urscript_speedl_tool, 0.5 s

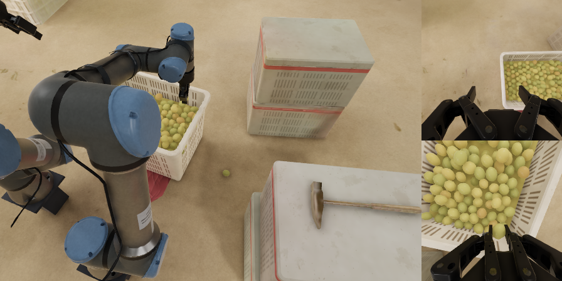R -105 763 749, -6 100 3, 9 -3 100, 27. L -610 496 784, 17 88 43, 93 0 -37, 88. Camera 1073, 0 82 57, 100 0 0

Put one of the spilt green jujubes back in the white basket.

speedl(in_tool([0.014, -0.009, 0.028, 0.01, -0.01, -0.02]), a=5) # right
rq_move(215) # right
speedl(in_tool([0.000, 0.000, 0.000, 0.00, 0.00, 0.00]), a=5) # left
rq_move(0) # left
